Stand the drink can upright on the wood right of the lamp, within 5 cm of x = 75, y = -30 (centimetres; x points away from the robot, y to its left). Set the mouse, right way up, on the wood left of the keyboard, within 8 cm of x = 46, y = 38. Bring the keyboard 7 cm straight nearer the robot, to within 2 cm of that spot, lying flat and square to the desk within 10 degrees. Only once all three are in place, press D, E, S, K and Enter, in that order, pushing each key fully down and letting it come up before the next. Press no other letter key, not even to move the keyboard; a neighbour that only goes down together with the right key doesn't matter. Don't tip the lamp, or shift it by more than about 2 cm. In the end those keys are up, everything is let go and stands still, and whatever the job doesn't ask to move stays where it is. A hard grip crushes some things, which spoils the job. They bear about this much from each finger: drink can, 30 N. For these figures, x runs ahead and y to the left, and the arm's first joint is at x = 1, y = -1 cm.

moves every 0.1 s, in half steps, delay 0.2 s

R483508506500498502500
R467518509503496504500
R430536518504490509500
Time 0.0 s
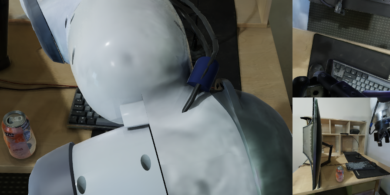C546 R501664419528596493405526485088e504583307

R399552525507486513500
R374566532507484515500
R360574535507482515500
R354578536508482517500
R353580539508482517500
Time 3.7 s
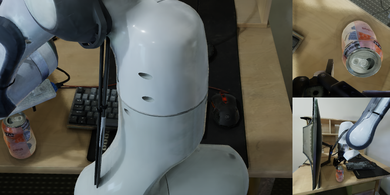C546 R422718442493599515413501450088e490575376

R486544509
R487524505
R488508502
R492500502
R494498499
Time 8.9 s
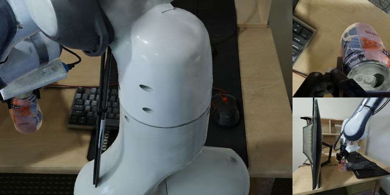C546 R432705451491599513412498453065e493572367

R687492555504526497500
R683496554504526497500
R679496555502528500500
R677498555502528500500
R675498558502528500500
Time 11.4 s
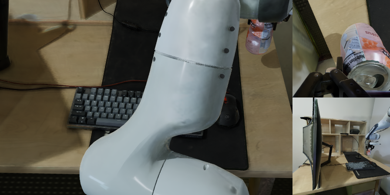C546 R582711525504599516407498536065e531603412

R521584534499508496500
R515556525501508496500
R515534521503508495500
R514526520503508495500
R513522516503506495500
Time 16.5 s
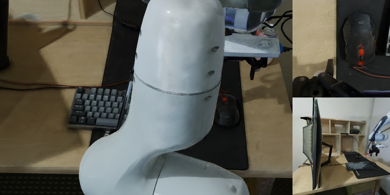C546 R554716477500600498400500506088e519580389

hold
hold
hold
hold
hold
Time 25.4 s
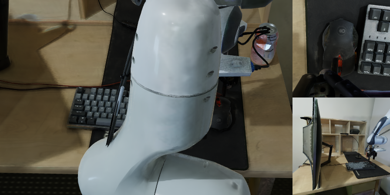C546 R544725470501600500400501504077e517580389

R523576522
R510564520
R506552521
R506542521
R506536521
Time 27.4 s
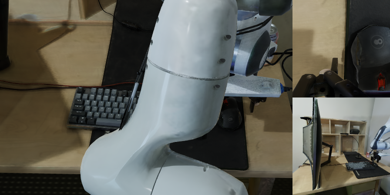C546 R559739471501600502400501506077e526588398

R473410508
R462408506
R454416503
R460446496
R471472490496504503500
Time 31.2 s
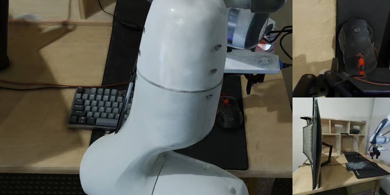C546 R554724473499600499400499502077e521582391

R496568521502470500500
R497582517502480500500
R500588512502486500500
R502578510502492500500
R502564512504494497500
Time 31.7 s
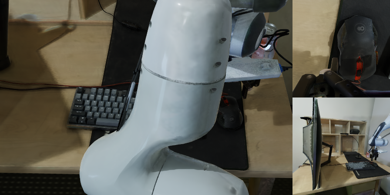C546 R553734474499600498401498487077e524586397

R502550512504494497500
R502542512504494497500
R502526510504496497500
R502514510
R502504510
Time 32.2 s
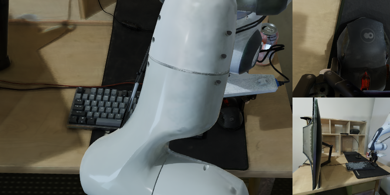C546 R553745474499600498401498486077e526592403

R502500508
R502498508
R501500504
hold
hold
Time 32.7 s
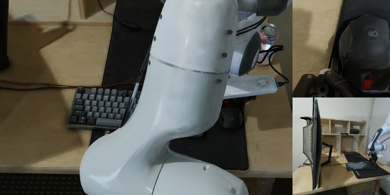C546 R553745475500600499401500484077e527593404

hold
hold
hold
hold
hold
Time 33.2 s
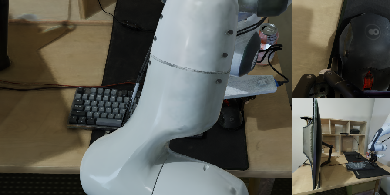C546 R553745476500600499401500484077e527593404

hold
hold
hold
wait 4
R500498500500500500463
R500498500500500500463
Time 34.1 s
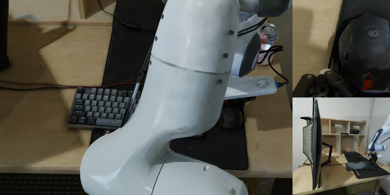C546 R553746475500600499401500485077e527593404

R500498500500500500466
R500498500500500500477
R500498500500500500479
R500498500500500500479
R500498500500500500479
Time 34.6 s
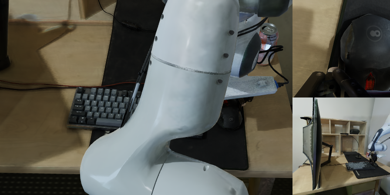C546 R553746475500600500401500485061e527592404

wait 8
R500478500
R500458500
R498422498
R497392495
R475374489
R454368485
R402404479
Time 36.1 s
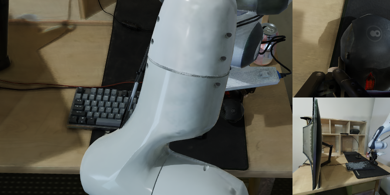C546 R554734477501600501401501484061e524588399

R360442476
R327478474496498503490
R315498473
R317504476
R325502481
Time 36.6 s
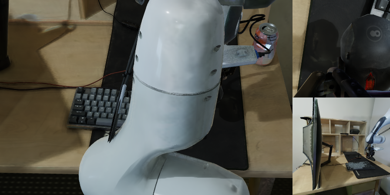C546 R530723475500600500401500483061e515580389

R330500486
R332500490
R333500492
R333500492
R333502492
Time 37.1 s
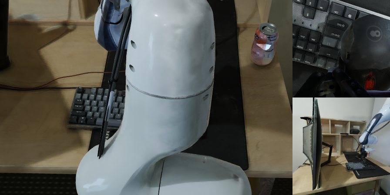C546 R496724472499600499401499483061e506578388

R331504494502500500490
R328506499
R325510505
R322514510
R322518510498500500490
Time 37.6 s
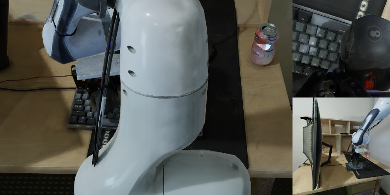C546 R465723468500600501402500482061e498579388

R322520510
R322522508
R326534509493500497490
R333548510493500497490
R376582511495500497490
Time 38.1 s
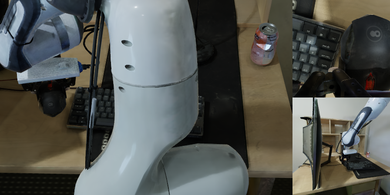C546 R432724467498600502402499482061e489584394

R415612515
R459620517495500497490
R481616524
R489588525
R488562523
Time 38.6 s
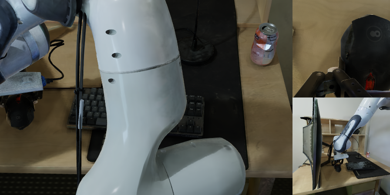C546 R417738465499600499402499481061e480593402

R486542519
R485530517
R487524515
R489520515
R491518514
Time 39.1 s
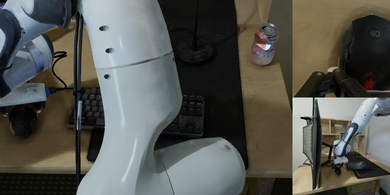C546 R417744467498600499402498481061e478599407

R491518514
R491518514
R492516510
R493514507
R497508505
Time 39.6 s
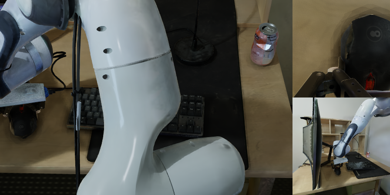C546 R416746468499600499402499481061e477600408

hold
hold
R504504497
R504504497
R504504497500500498527
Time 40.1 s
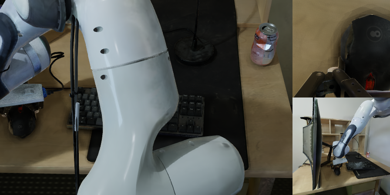C546 R415746469499600500402499481061e476601408

R504502497500500498527
R504502497500500498527
R500500498500500500519
R498494500500500500509
R496490501
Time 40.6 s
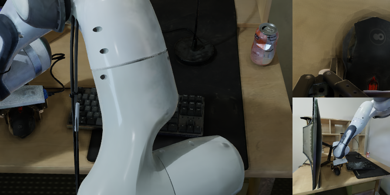C546 R416748468500600499402500481088e476601408

R498492500
R500492498
R501494496
R501494496
R501494496
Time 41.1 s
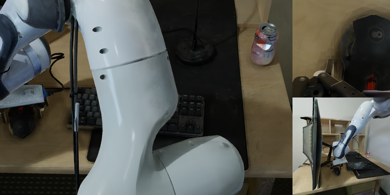C546 R415747469500600500402500481088e476601408

R504494497
R504476497
R504456497
R503418495
R504388491
R536378495496504501500
R571380500496508503500
R622418509496510503500
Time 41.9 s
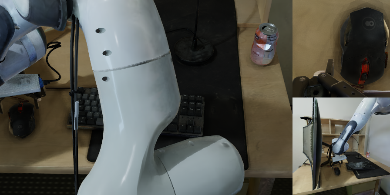C546 R415735471501600501402501483088e479596404

R657454517495512503500
R675482517495512503500
R677496519495512503500
R674498521497512505500
R666496525499514504500
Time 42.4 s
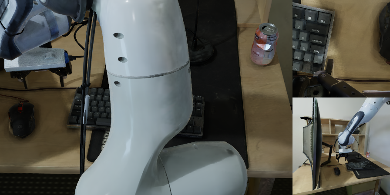C546 R440724477502600500400502493088e489586398

R663494528501514506500
R661494530501512506500
R649494529501512506500
R638496527503510505500
R604496519503506505500
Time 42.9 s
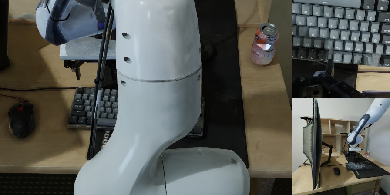C546 R472723484502600499400502505088e498584397

R576498511501504506500
R540500504501500506500
R516500499501498506500
R504500497501496506500
R500500498501496506500
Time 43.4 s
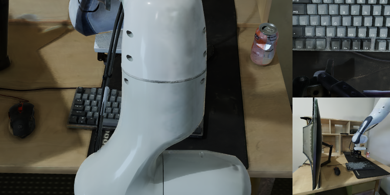C546 R487722488502600499401502511088e503584397

R500500498503494505500
R510512510503494505500
R523526522503496504500
R541554541
R553582557
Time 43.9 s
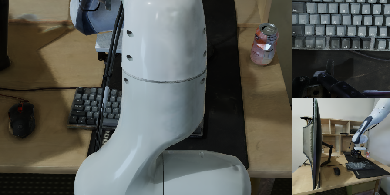C546 R488722488500600500400501510088e503585398

R544604556
R533616550
R516616538
R506610527
R501582514
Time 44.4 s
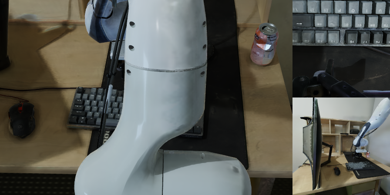C546 R495736493499600499401500511088e505591406

R502558502
R503534495
R502518489
R501512473502494498500
R501510455502492498500
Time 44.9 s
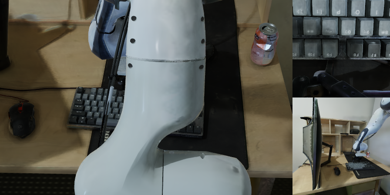C546 R494745492498600499401499511088e505596412

R500508439502492498500
R497506417498490498500
R495506397495490497500
R494508381493488497500
R494508373491488496500
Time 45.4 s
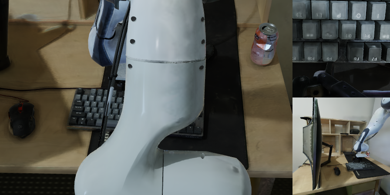C546 R494745490498600503400498509088e505595410

R493510367489488496500
R494508371489490496500
R493510377491490498500
R495508399491492498500
R497508417491494498500
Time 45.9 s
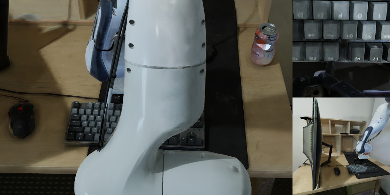C546 R493745478498600504400498505088e505591406

R498510433491496498500
R498510441491496498500
R497512445491496498500
R497512447491496498500
R497512447491496498500
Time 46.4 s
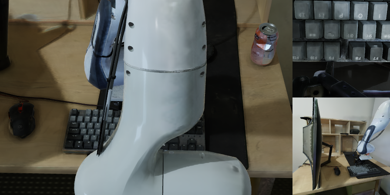C546 R493745474498600504400498504088e505588403

R497512447491496498500
R499506467491496498500
R501500487491496498500
R502464500491496498500
R502426512491496498500
R485396499485496499500
R468378482482498500500
R437410444470498502460
R413446414462498502460
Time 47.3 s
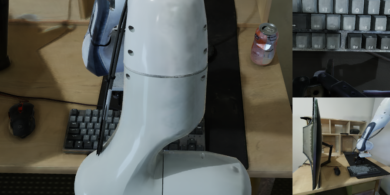C546 R491735474500600498400500504088e504585398

R402480400456498503460
R397500399454498503460
R414506420462502502460
R431508443469504500460
R457510472479504498460
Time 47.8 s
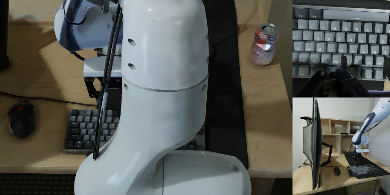C546 R475727456498596474400498501045e501581392

R476510491487504499465
R486508503492506500475
R491508504494506499485
R491506504496506499495
R493506506496504499500
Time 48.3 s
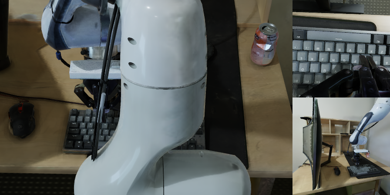C546 R471728452498595467400498501000e500581393

R493506506
R493504504
R495504503
hold
hold
